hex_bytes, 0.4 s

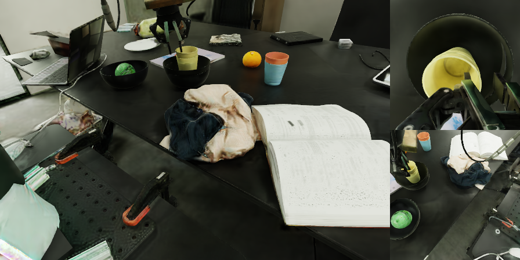R -74 239 794, 12 99 2, -98 12 -15, 33. Camera 371, -2 59 81, 100 3 0

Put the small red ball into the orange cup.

58B79073F795711C172F2
